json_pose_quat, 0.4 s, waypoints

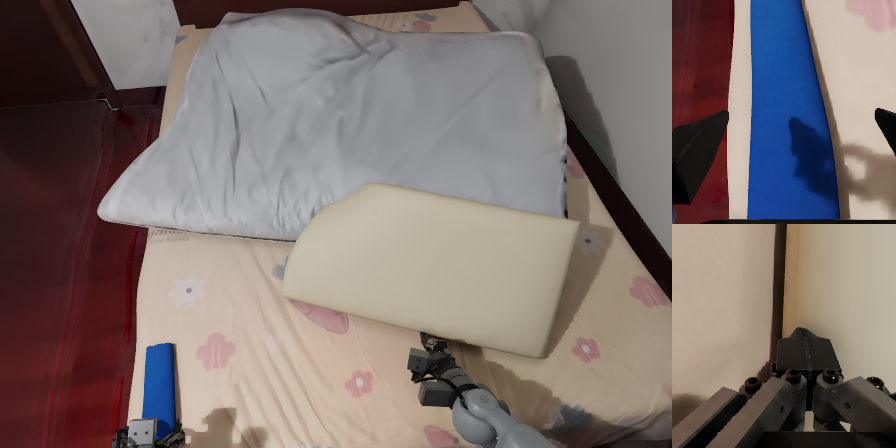R 510 -245 47, 80 16 -57, 59 -11 80, 0. L 287 378 102, 67 21 -71, 13 -98 -17, 93. Camera 111 -8 1102, 58 -1 -81, 0 -100 1
{"right": {"position": [0.510, -0.245, 0.047], "rotation": [0.249, 0.637, 0.618, 0.388], "gripper": 0.000}, "left": {"position": [0.287, 0.378, 0.102], "rotation": [0.103, -0.924, -0.027, -0.366], "gripper": 0.093}}

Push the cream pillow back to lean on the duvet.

{"right": {"position": [0.570, -0.265, 0.052], "rotation": [0.274, 0.651, 0.595, 0.383]}, "left": {"position": [0.257, 0.388, 0.094], "rotation": [0.094, -0.929, -0.082, -0.349], "gripper": 0.098}}
